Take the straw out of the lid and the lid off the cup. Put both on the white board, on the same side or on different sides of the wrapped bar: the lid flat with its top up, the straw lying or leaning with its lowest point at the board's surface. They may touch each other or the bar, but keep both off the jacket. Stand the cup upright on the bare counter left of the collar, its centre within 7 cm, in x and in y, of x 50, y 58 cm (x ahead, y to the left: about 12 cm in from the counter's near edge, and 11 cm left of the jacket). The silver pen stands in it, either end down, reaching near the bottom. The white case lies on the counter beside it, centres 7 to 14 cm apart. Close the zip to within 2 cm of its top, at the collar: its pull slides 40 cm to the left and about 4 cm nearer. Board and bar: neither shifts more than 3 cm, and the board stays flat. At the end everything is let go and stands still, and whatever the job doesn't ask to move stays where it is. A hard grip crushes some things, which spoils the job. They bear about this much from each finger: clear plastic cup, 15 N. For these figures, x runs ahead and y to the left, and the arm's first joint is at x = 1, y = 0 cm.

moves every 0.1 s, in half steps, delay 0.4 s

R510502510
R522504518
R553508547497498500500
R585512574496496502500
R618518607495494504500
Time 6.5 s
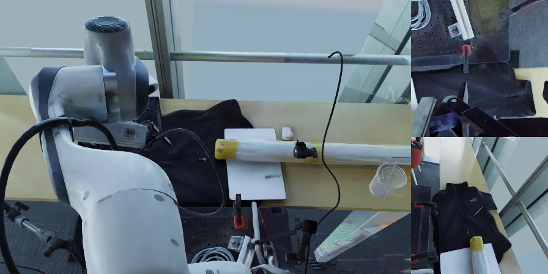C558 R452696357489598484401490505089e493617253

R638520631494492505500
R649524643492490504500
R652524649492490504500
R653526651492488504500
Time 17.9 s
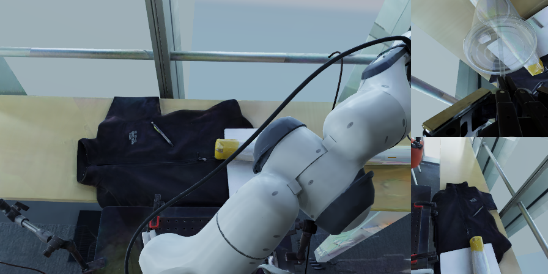C558 R613723415461587531438499422005e546645321

R324432535501458498494
R321442533501460498494
R315458527503462500494
R314470521503464500494
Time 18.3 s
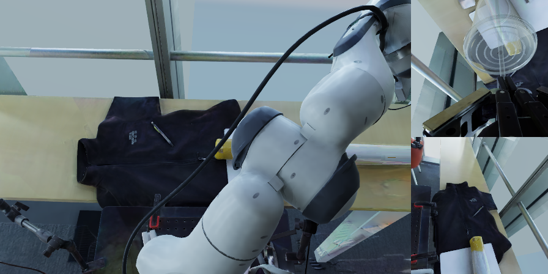C558 R588708423454586521457499410005e536638322

R310488513503468500494
R309500508501470498494
R310516503502476497494
R312526503504480498494
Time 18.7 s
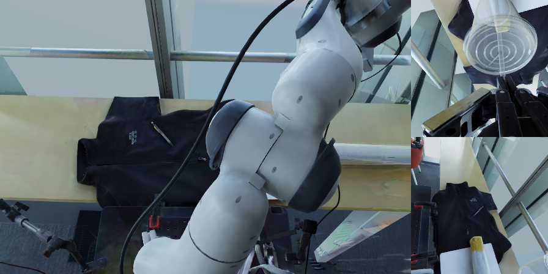C558 R560699430451586512476499403005e527632323

R316538498505486496494
R315544495504490498494
R316550491506494499494
R314550487504496501494
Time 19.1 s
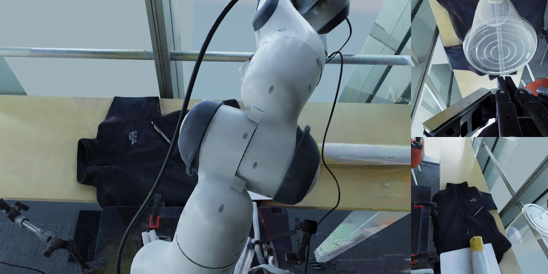C558 R531698432449586502492498400005e517627321

R313552484
R315550482506500502494
R316550481506502502494
R318548480506502502494
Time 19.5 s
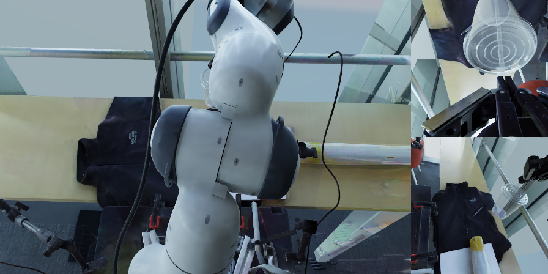C558 R502704431450587497501498400005e508623318

R318548480506504502494
R318548480506506502494
R318548480506506502494
R318548480505506503494
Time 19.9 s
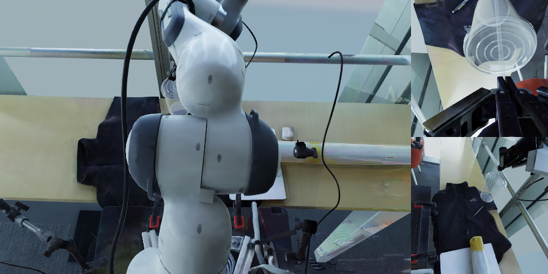C558 R473713429451587495505498400005e501621316

R318550480503506502494
R318554484502506504494
R317560486502506504494
R317564489502506504494
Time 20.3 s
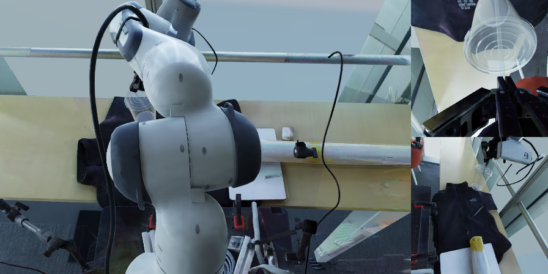C558 R445720424451587495507498400005e494620316

R319570490502506504494
R318572492502506504494
R317576496502504504494
R314578501502504504494
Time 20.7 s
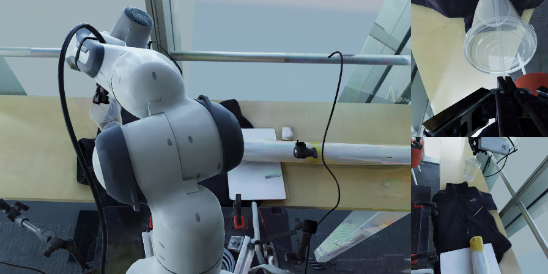C558 R418728419451587496507499400005e489622319

R317586503502504504494
R323594505501506506494
R344602510502506504494
R362608513500506503494
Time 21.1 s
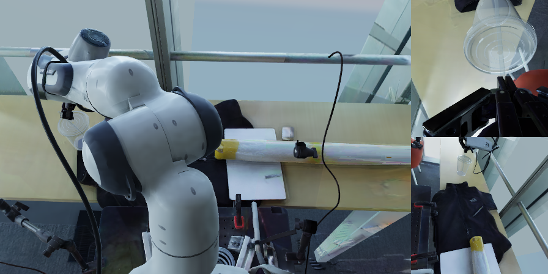C558 R392738413452587496507499400005e481628327

R391606519500506503494
R412602524502506504494
R439588528503506502494
R458578529503506502494
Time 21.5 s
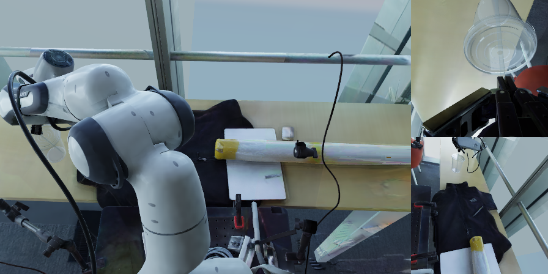C558 R368751408451587496507499400005e471638336

R470560528503506502494
R479546527503506502494
R483536525504506501494
R487530522504504501494
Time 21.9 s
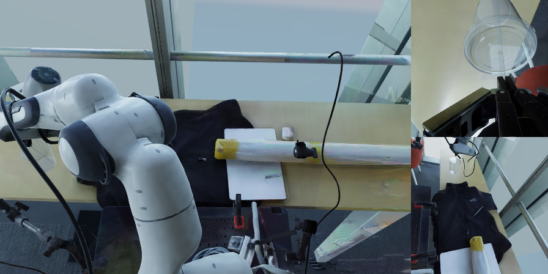C558 R357764407451587495507498400005e463649342

R486522520504504501494
R486518520506504502494
R487514518506504502494
R487512518504504501494
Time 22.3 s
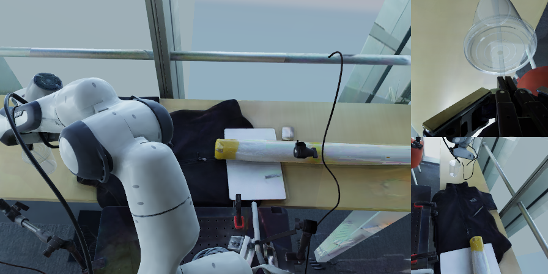C558 R355771408450587495506498400005e461654344

R489510516
R489510516
R490510515
R493508510
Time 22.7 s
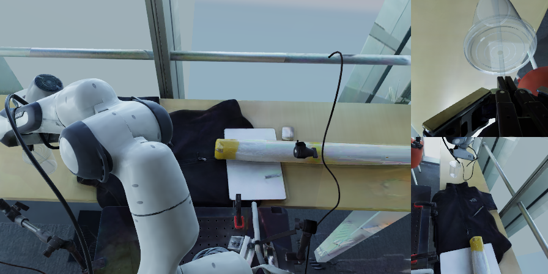C558 R355772408450587495506498400005e461655345

R497504505
hold
hold
hold
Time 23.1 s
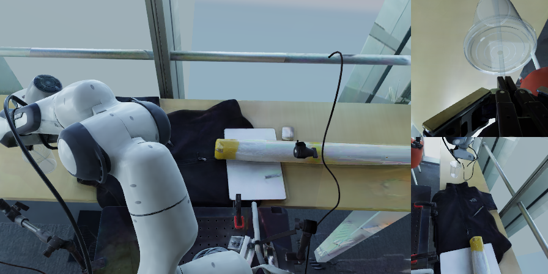C558 R354773410450587497505499400005e460656345

hold
hold
hold
hold
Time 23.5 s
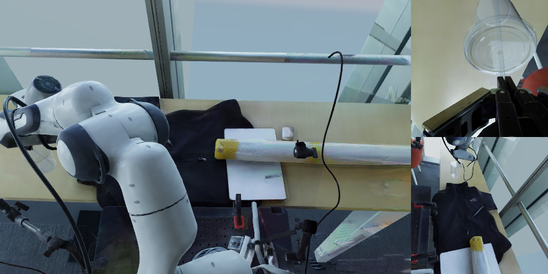C558 R353773410450587498504500400005e459657345

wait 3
R504498498500500507494
R508496499500500514494
R511496498500500524494
R513496495498498530494
R515498496497498535494
R513496495498498538494
R511494495500498539494
R508492496498498540494
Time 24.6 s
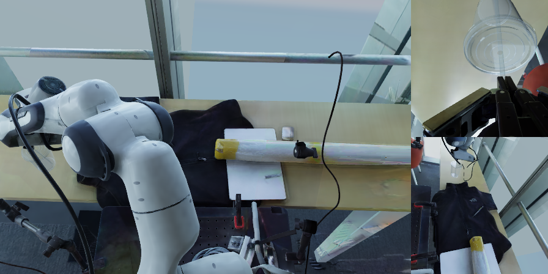C558 R354773411445584498503500400005e463658347

R505492496499500536494
R501490498500500532494
R493478500501500523494
R486466500501500516494
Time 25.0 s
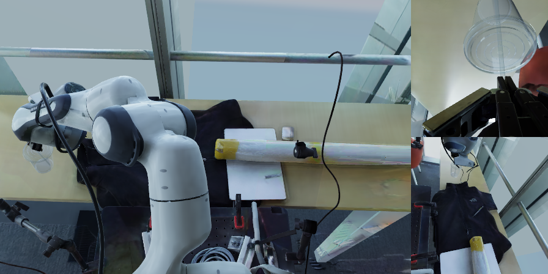C558 R357773411433574497504500400005e474662353

R480450498502500511494
R477440498503500507494
R478436499504500505494
R484434501
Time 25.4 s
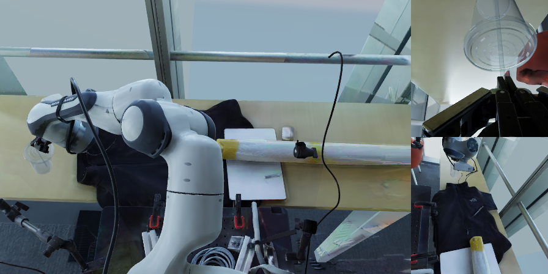C558 R358774410425566496505499400005e484669358

R489440502
R493450500
R496464495
R500476493
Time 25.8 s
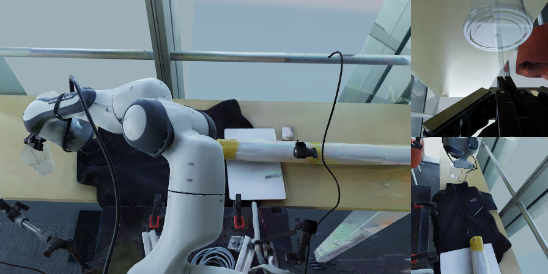C558 R355768410423563496505500400005e484668358

R501482491
R503484492
R503484492
R502484494
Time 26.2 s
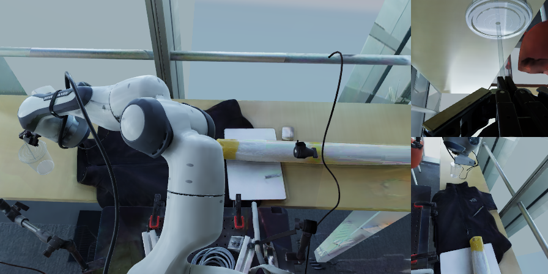C558 R353763411422563497505501400005e484666357

R502488494
R501492496
R502498497
hold
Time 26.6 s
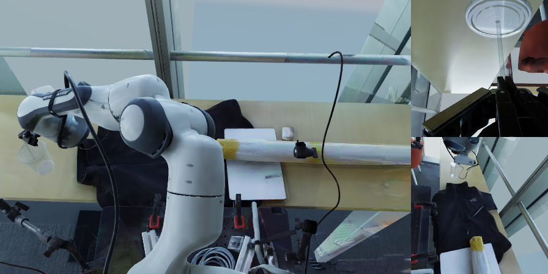C558 R353762411422563497504500400005e484665357

hold
hold
hold
R502502501
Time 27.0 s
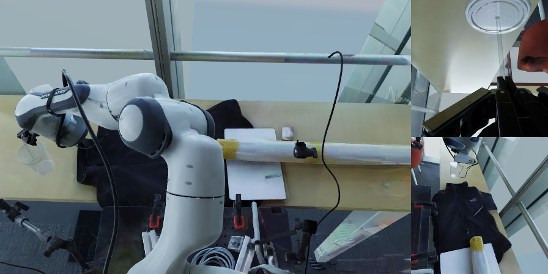C558 R353760410423563497504500400005e484663356

R502502501
hold
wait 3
R497486500
R497472500
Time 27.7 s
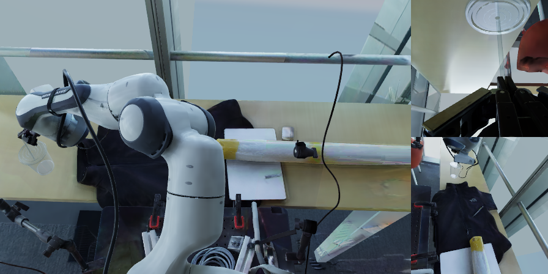C558 R354761410423563497505500400005e484663356

R497432500
R499396502
R512368501497502493494
R527356497499502484494
R568378494500502473494
R605402490500502461494
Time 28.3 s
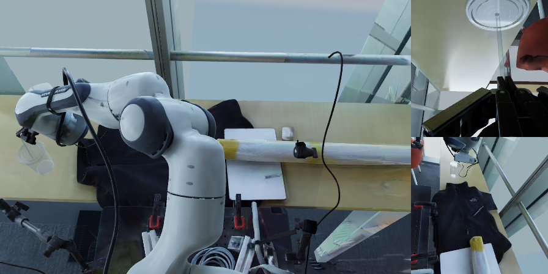C558 R353757410422562496505501400005e484661355

R658446491502504452494
R697478494504504446494
R719508495505504445494
R727524493505504445494
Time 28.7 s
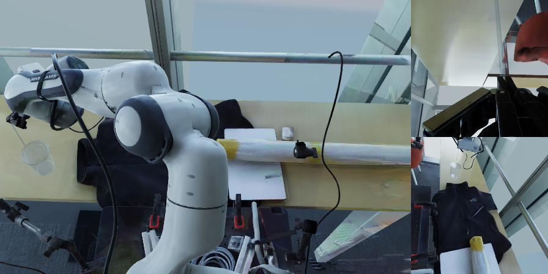C558 R355737411424565495507500400005e486648348

R725534489506502443494
R717536486507502444494
R711538485507502444494
R707538484509502445494
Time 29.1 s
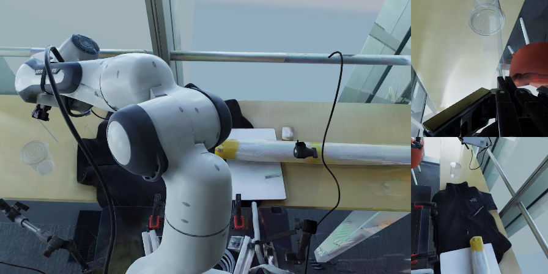C558 R380733411440580494508499400005e489632334

R706540486510500444494
R703542486510500444494
R699544488510500444494
R696546489510500444494
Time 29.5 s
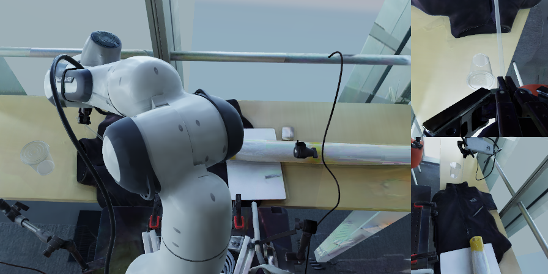C558 R412741410462592495509498400005e491624324

R691548490512498445494
R685550491514498446494
R679554492516498450494
R672558496517496451494
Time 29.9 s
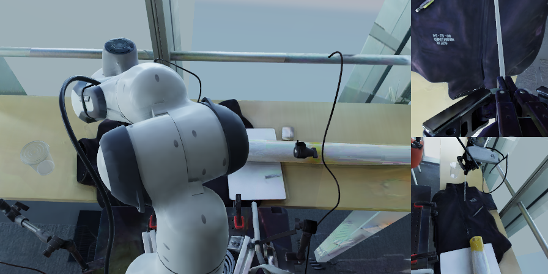C558 R443749408489599497511499401005e491621318

R663566497519496455494
R655574502522494459494
R647588503524492463494
R642600507523492467494
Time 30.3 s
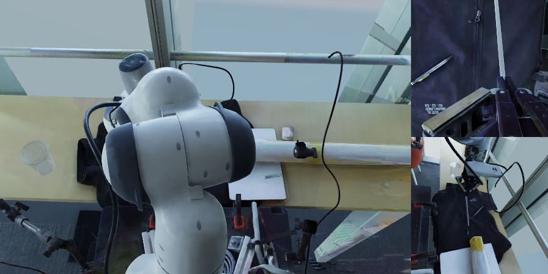C558 R476758405518598500512498401005e494621317

R630616506522492472494
R619626508520490475494
R588634513517490483494
R564640523515492489494
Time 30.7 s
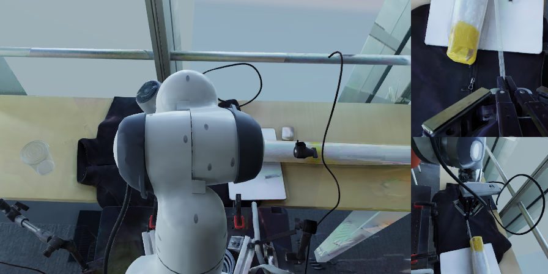C558 R505768403543590508515502401005e497623321

R530632531512494496494
R506624533510494500494
R490602532509494501494
R483582532508496503494
